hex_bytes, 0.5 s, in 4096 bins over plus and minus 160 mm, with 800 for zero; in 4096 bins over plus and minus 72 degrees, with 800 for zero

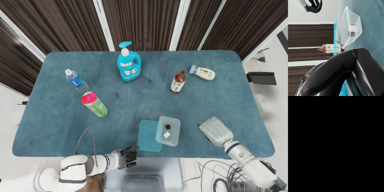R 283 635 90, -22 97 -13, -51 0 86, 0, tips -22 101 106, -45 107 134, -53 91 109, -55 90 77, -78 87 74. L -18 666 32, 77 10 63, -8 99 -7, 7, tips 6 100 109, 28 110 138, 25 93 80, 41 90 72, 60 84 65. Camera 766, 0 91 41, 100 0 0

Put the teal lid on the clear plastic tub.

800800800800800800FFF8008008008008008008008008008008008008008008008FF711C177888C780FFFF800800800800800800800800800800800800800800800
